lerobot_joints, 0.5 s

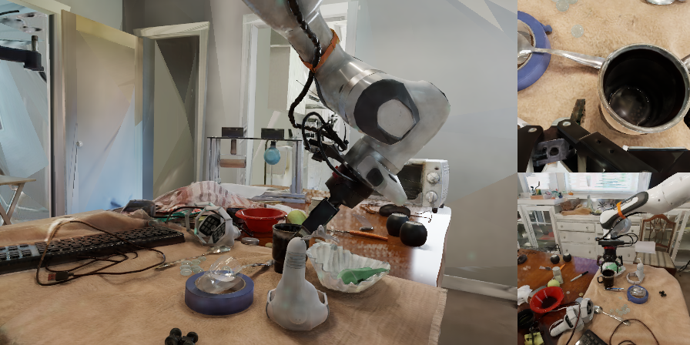R joints -8 52 -2 -73 30 98 43, 651 29 75, -30 55 -78, 90 44 -3, 84. Camera 159 -368 262, 69 72 -10, 73 -69 4
{"j1.pos": -7.5, "j2.pos": 52.4, "j3.pos": -1.8, "j4.pos": -72.7, "j5.pos": 30.4, "j6.pos": 98.4, "j7.pos": 43.3, "grip.pos": 99}

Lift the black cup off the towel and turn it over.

{"j1.pos": -7.1, "j2.pos": 50.9, "j3.pos": -0.9, "j4.pos": -77.5, "j5.pos": 31.7, "j6.pos": 103.6, "j7.pos": 41.4, "grip.pos": 100}
